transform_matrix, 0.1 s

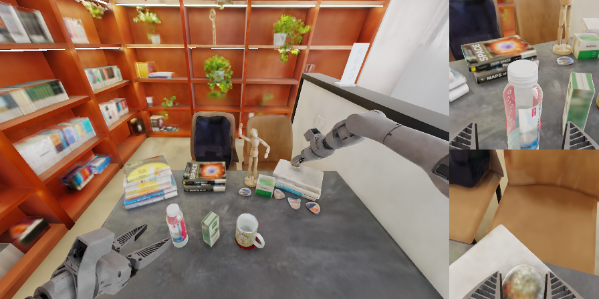R 582 -362 118, 56 13 -82, 23 -97 0, 43. L 157 227 171, 78 -36 -50, -42 -91 0, 85. Base. Camera -113 25 649, 84 -1 -55, 0 -100 0
right matrix: 0.796 0.232 0.559 0.582 0.192 -0.973 0.130 -0.362 0.574 0.004 -0.819 0.118; gripper: 0.043
left matrix: 0.454 -0.422 0.785 0.157 -0.212 -0.907 -0.365 0.227 0.865 -0.001 -0.501 0.171; gripper: 0.085
base: 0.000 0.000 0.000

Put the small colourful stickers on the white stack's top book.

right matrix: 0.796 0.229 0.560 0.583 0.190 -0.974 0.127 -0.363 0.574 0.005 -0.819 0.114; gripper: 0.039
left matrix: 0.454 -0.421 0.785 0.157 -0.212 -0.907 -0.364 0.228 0.865 -0.001 -0.501 0.171; gripper: 0.086
